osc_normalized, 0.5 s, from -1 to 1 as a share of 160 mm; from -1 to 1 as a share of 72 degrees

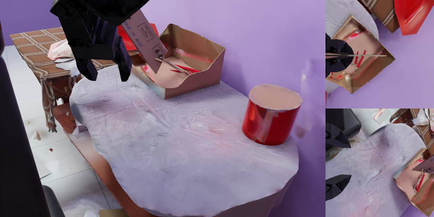R 235 -87 201, 33 38 -86, 77 -64 1, 60. L 501 325 218, 72 -20 -67, 39 -68 63, 3. Camera -3 -659 484, 48 71 -52, 83 -56 0

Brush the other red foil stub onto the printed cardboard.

[0.000, 0.000, 0.000, 0.000, 0.000, 0.000, -0.28, 0.005, -0.001, 0.003, -0.001, -0.002, 0.000, 1.00]
